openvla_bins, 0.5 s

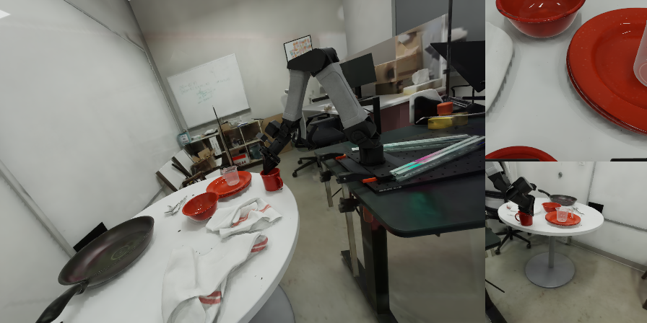R 111 51 798, -64 76 10, -15 -25 96, 8. Camera 391, -30 -90 -30

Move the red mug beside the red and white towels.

110 103 112 129 132 128 0
